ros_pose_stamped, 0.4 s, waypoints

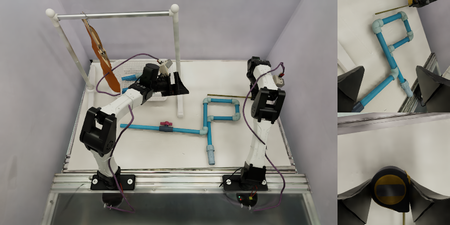R 472 -462 47, -9 -64 -77, -99 12 2, 54. L 385 -7 202, 40 -81 -43, -41 -57 71, 84. Camera -164 49 967, 49 0 -87, 0 -100 0
right_pose: {position: {x: 0.4718, y: -0.4615, z: 0.0473}, orientation: {x: 0.628, y: -0.699, z: 0.219, w: 0.263}}
right_gripper: {position: 0.0545}
left_pose: {position: {x: 0.3852, y: -0.0067, z: 0.2021}, orientation: {x: 0.840, y: -0.087, z: 0.286, w: 0.453}}
left_gripper: {position: 0.0841}

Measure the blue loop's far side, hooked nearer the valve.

right_pose: {position: {x: 0.4639, y: -0.4594, z: 0.0257}, orientation: {x: 0.626, y: -0.703, z: 0.215, w: 0.260}}
right_gripper: {position: 0.0295}
left_pose: {position: {x: 0.3852, y: -0.0067, z: 0.2023}, orientation: {x: 0.839, y: -0.088, z: 0.287, w: 0.454}}
left_gripper: {position: 0.0845}
